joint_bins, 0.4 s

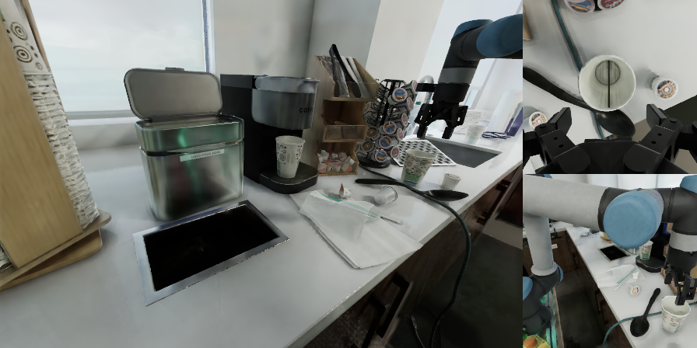R joints -228 -75 87 -99 -91 339, 485 -347 178, -3 2 -100, -46 -89 0, 85. Camera 264 484 324, 73 -53 -42, -57 -82 5

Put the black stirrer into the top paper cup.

128 130 137 117 128 132 129
